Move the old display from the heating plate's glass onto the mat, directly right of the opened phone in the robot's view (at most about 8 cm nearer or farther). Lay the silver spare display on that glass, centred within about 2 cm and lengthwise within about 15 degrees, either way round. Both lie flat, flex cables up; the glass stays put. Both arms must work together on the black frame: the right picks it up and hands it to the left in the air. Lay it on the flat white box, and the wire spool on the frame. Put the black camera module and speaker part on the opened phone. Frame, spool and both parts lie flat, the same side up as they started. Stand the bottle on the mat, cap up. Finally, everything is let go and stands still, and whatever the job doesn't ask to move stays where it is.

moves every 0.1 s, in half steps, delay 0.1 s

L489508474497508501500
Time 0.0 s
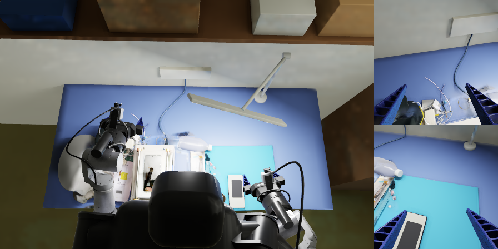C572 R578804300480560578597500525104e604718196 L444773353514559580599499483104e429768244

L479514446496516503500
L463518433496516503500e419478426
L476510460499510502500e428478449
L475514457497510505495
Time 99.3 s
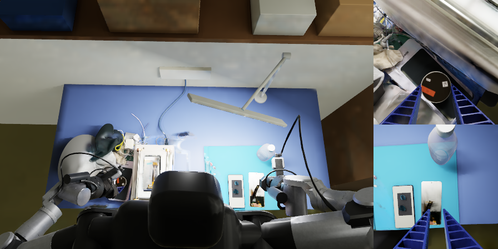C572 R591799290500594534600500498024e615671252 L431824291545586526559494419049e379724225

hold
L500504500
L500510500
L498512499
L498510499
L500510500
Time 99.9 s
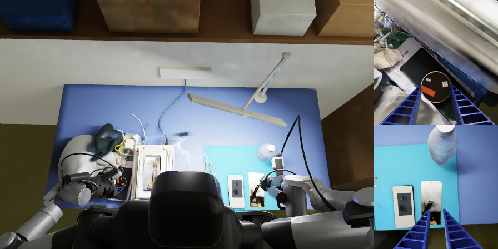C572 R591799290500594534600500498024e615671252 L431826291545586526559494419049e380725225

L500512500
L500510500
L500506500
L500504500
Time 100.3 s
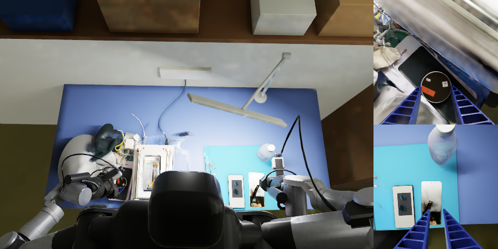C572 R591799290500594534600500498024e615671252 L431828291545586526559494419049e380727225

L500506500
L500506500
L500506500
L500506500
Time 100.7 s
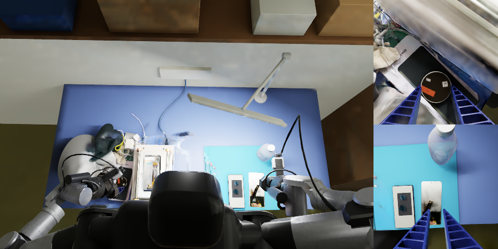C572 R591799290500594534600500498024e615671252 L431829291545586526559494419049e381728225

L501508498
L500500500
L500500500
L498498499
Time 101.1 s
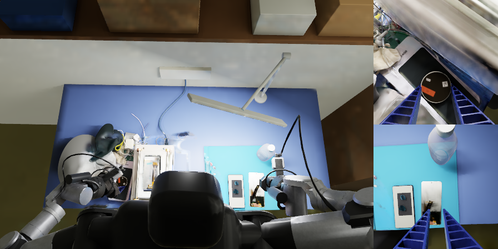C572 R591799290500594534600500498024e615671252 L431829292545585526559494419049e381728226

hold
L499500497500500500516
L499500497500500500516
L499500497500500500514
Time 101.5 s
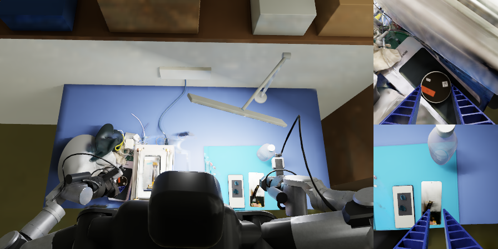C572 R591799290500594534600500498024e615671252 L431829292545585526559494419062e381728226

hold
hold
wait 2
L497466501
L493432501
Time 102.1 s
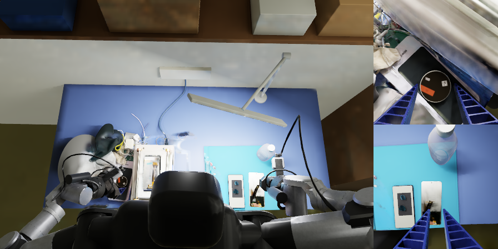C572 R591799290500594534600500498024e615671252 L430824292545585526559494419064e379723226

L488418501
L483420498
L480420499
L480420499
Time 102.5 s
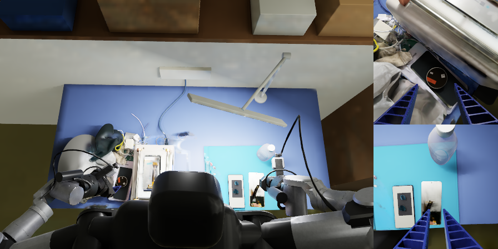C572 R591799290500594534600500498024e615671252 L427808292545585526559494419064e376710226

L489454499
L496488500e502494492
Le502510492
hold
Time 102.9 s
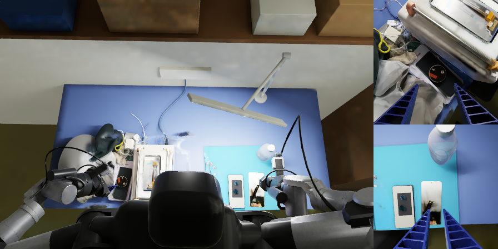C572 R591799290500594534600500498024e615671252 L426804291545585526559494419064e375704225

hold
hold
hold
hold
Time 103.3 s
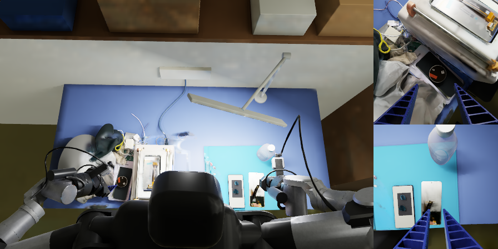C572 R591799290500594534600500498024e615671252 L426804292545585526558494419064e375704225

hold
hold
hold
hold
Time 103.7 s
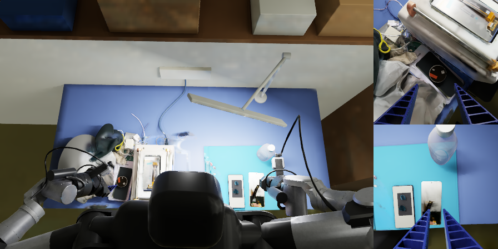C572 R591799290500594534600500498024e615671252 L426804292545585526559494419064e375704225

hold
hold
hold
hold
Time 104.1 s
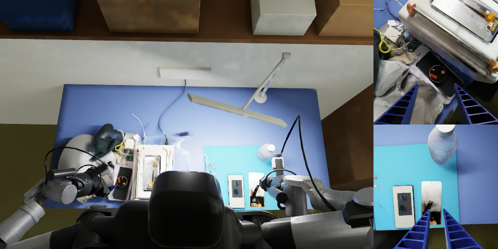C572 R591799290500594534600500498024e615671252 L426804292545585526559494419064e375704225

done
